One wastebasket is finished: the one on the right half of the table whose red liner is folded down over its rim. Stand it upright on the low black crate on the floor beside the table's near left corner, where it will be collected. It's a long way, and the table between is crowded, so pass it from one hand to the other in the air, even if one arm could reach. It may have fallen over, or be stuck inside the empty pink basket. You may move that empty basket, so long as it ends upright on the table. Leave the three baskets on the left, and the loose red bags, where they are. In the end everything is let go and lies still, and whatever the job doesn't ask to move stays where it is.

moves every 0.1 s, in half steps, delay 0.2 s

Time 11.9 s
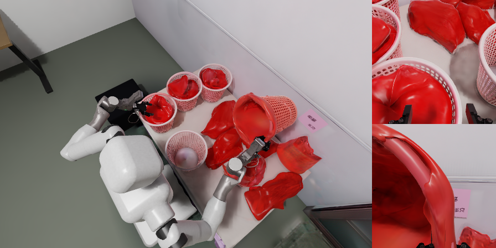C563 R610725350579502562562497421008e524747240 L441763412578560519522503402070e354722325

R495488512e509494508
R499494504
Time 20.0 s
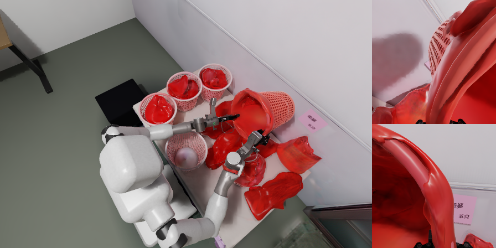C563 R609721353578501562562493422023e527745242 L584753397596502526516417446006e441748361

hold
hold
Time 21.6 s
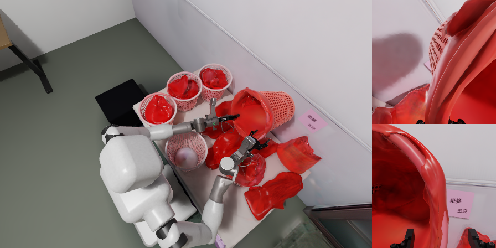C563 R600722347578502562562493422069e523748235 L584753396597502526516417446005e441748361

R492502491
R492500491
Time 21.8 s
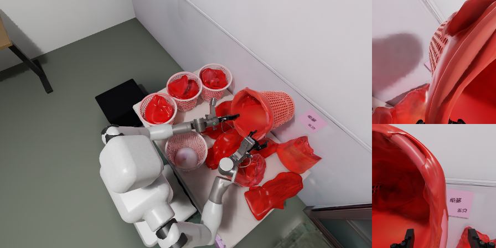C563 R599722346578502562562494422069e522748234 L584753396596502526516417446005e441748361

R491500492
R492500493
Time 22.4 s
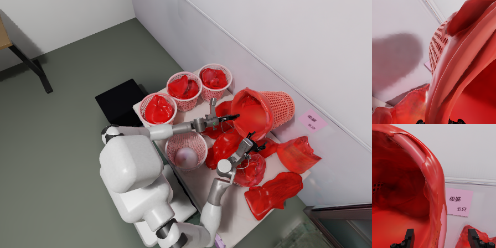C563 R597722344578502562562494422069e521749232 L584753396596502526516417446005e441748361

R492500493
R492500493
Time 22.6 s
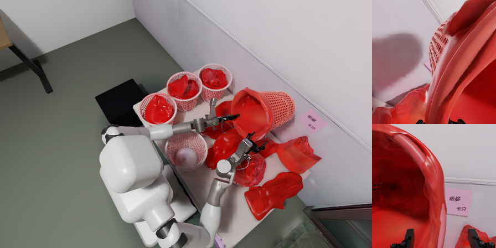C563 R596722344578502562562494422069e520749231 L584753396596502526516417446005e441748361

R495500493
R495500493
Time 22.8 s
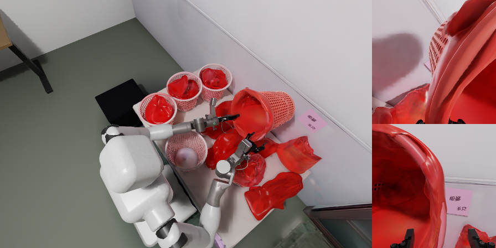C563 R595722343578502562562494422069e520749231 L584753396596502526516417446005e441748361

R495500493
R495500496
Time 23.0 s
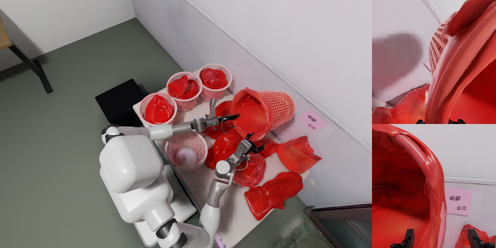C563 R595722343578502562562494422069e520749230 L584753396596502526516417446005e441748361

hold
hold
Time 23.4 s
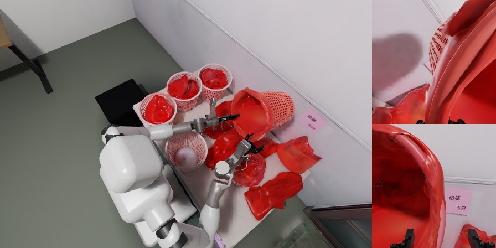C563 R594722342578502562562494422069e520749230 L584753396596502526516417446005e441748361

L473502574493484505495e491496513
L441502650489468509495e482492530
L402496714486452509495e473486543
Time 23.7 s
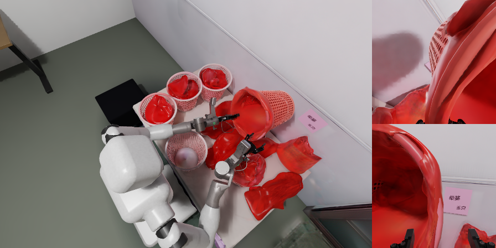C563 R594722342578502562562493422069e520749230 L583753400596503529518417448005e441748361

L361486755482440508495e467480553
L320474772477434509495e459474560
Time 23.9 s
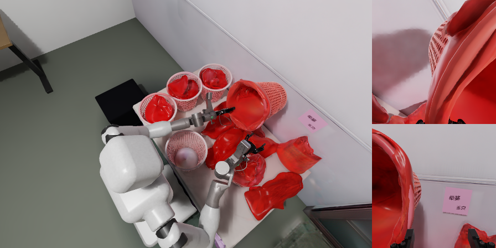C563 R594722342578502562562493422069e520749229 L576754417591508541528415455005e439747364

L383474666486460504495e476482537
L364462657486458501495e473478537
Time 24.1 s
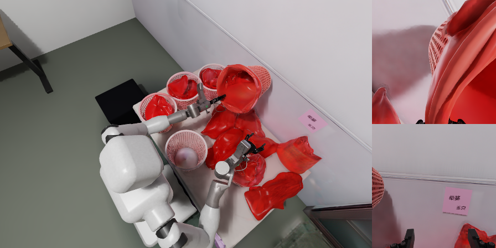C563 R594722342578502562562493422069e520749229 L561754443579516559540413470005e436745369

L305460683472446499495e460470550
L339458649483456498495e466476539
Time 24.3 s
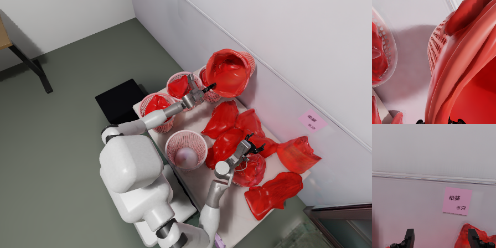C563 R594722342578502562562493422069e520749229 L548751460569521569545412482006e432743374

L343444620484460494495e467472538
L307446616468454491495e459464544
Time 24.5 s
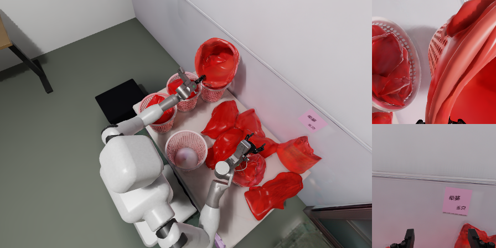C563 R594722342578502562562493422069e520749229 L524746482552528581546411501006e428740379

L252416634468442485495e445452551
L287406590473454479495e449452543
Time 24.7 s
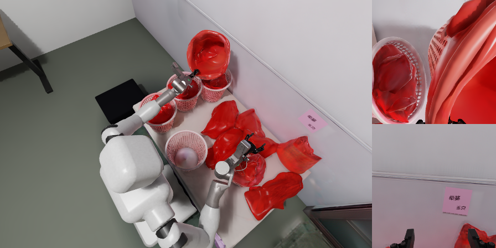C563 R594722342578502562562493422069e520749229 L513745487545536582544411514006e426738382

L327420554473466479495e454458534
L358430533479472482495e464462527
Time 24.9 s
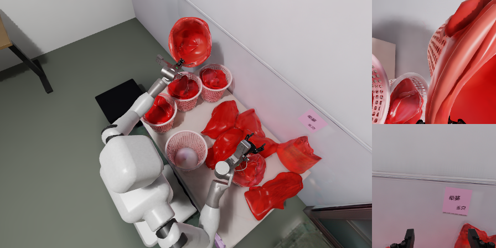C563 R594722342578502562562493422069e520749229 L489737499531544584534412533006e420733387

L396440519486480485495e471472518
L442462508492490491495e482484511
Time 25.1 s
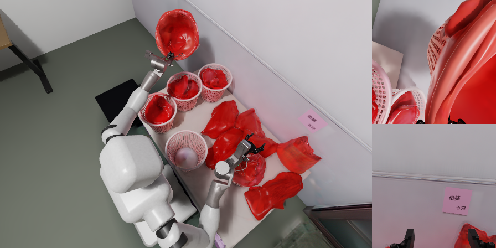C563 R594722342578502562562493422069e520749229 L469728504524551583521414547006e415728390

L476484503e492494503
L493496502
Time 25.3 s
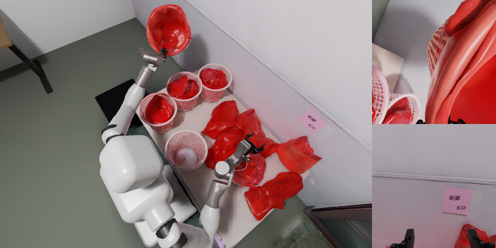C563 R594722342578502562562493422069e520749229 L463724505522553582516415551006e414726392

hold
hold
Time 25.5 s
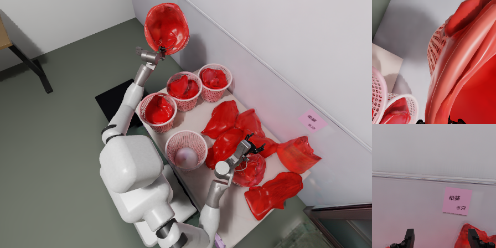C563 R594722342578502562562493422069e520749229 L463724505523553582515415551006e413726392

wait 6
L490518502498498499495e497506495
L464564511493494496495e491518486
L424632514483486496495e484536473
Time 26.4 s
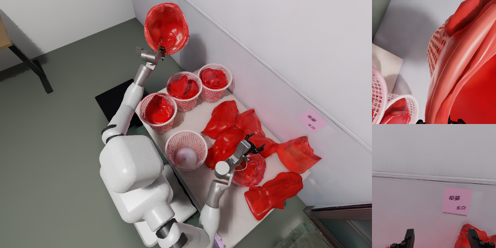C563 R594722342578502562562493422069e520749229 L462724506522553582515415551006e413726392

L379702509474476493495e474550459
L331752491468468491495e463558444
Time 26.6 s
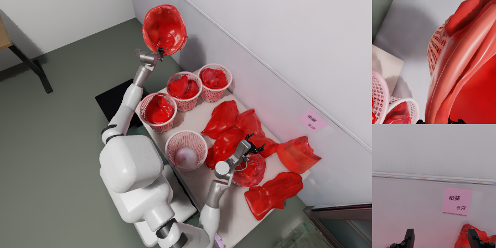C563 R594722342578502562562493422069e520749229 L457731507521555581512416553006e412728390

L384668484477478496495e475538462
L357680461476474497495e469536457
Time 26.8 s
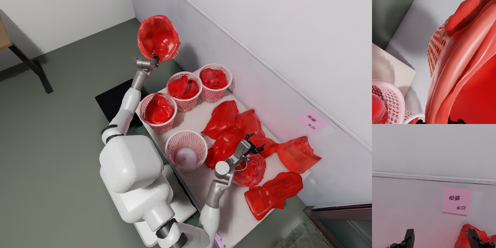C563 R594722342578502562562493422069e520749229 L444752508515561578504421561006e409733386

L290722434477462496495e452546437
L329690431476470500495e462534449
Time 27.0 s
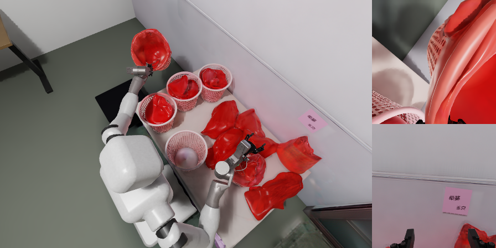C563 R594722342578502562562493422069e520749229 L431769506510567574498426567006e406737381

L319678404476468500495e459530446
L266676376483458501494e449528434
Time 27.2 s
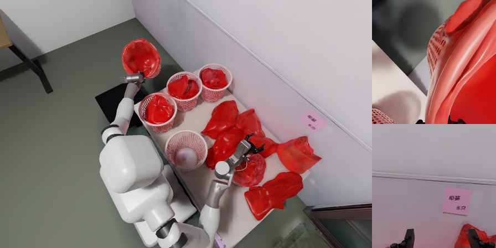C563 R594722342578502562562493422069e520749229 L406797497499575566487434574006e401742375

L315650384478468504494e458520448
L331624375480470504494e461514450
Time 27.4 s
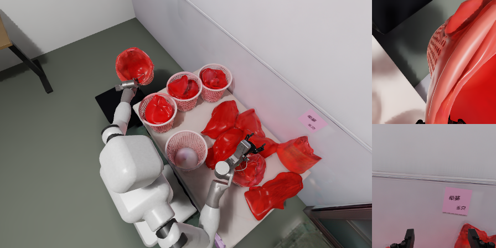C563 R594722342578502562562493422069e520749229 L393805493495575566480435573006e398744371

L310596375492466506494e458510448
L354584384486474507494e467508458
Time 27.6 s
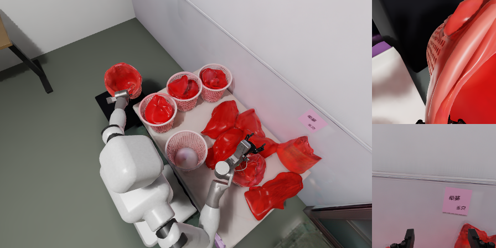C563 R594722342578502562562493422069e520749229 L371821480485579559471439574006e392746364

L398558404489482504494e475504468
L425526446497488503494e483500480
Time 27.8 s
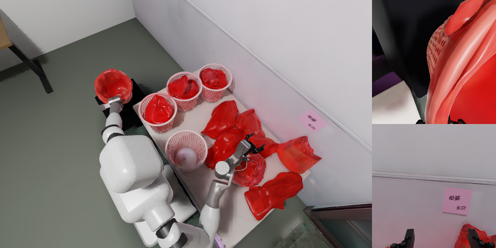C563 R594722342578502562562493422069e520749229 L355830467478582553465442574006e390746361

L447526451495490503494e489500485
L490510484
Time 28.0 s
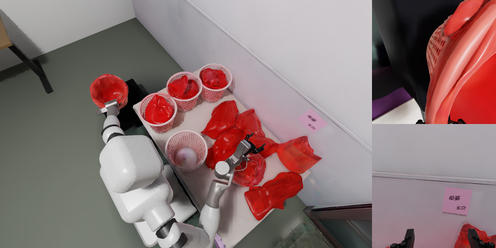C563 R594722342578502562562493422069e520749229 L347834461474582551462443573006e388747359

hold
hold
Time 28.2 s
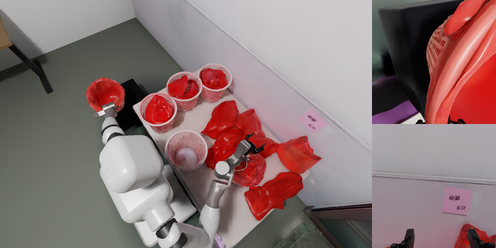C563 R594722342578502562562493422069e520749229 L343836457472583549460444572006e387747357

hold
hold
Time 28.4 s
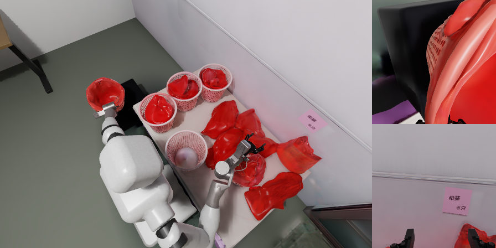C563 R594722342578502562562493422069e520749229 L343836457472583549460444572006e387747357

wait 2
L498510499
L498516499500500503494
L499518502
L500516506500500503494
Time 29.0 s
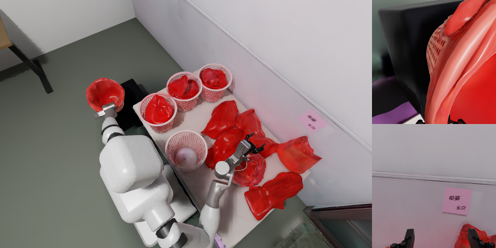C563 R594722342578502562562493422069e520749229 L343837457472583549460444572006e387747358

L499514504499500504494
L502512504
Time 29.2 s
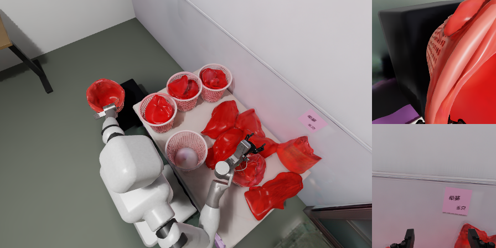C563 R594722342578502562562493422069e520749229 L342839457470582549461443572006e387746359

L500510503500500503494
L500508503
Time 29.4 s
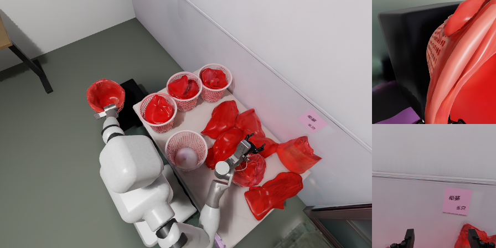C563 R594722342578502562562493422069e520749229 L342841457469582548462443573006e388746360

L502508504
L500506506502500501494
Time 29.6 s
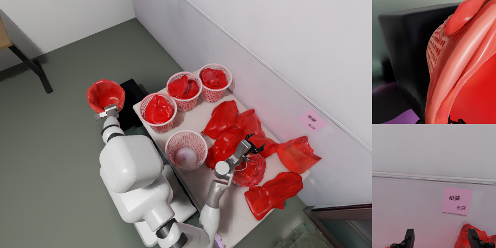C563 R594722342578502562562493422069e520749229 L342841457469582548462443572006e388746361

L500506506
L503508503
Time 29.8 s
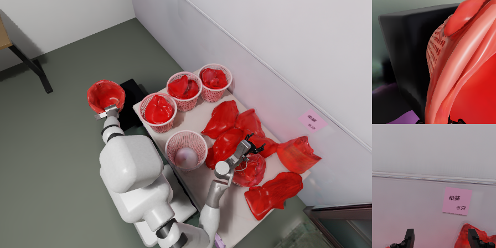C563 R594722342578502562562493422069e520749229 L342842457468582548462442572006e389746362

L503506503
L503504505
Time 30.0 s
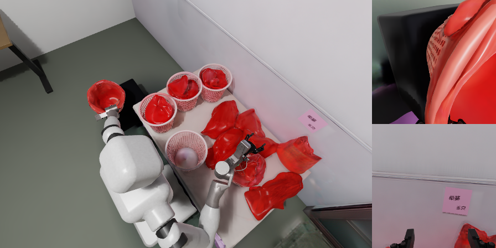C563 R594722342578502562562493422069e520749229 L342843457468581549462442572006e389745363

L500504506
L502506504
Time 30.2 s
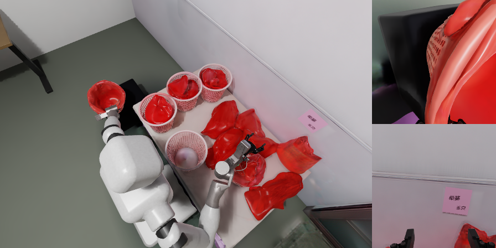C563 R594722342578502562562493422069e520749229 L342844456468581549462442572006e389745363

L502506504
L503506505
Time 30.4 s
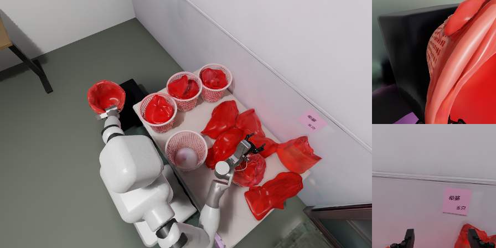C563 R594722342578502562562493422069e520749229 L342845457468581549462442572006e389745364

L503506505
L503506503
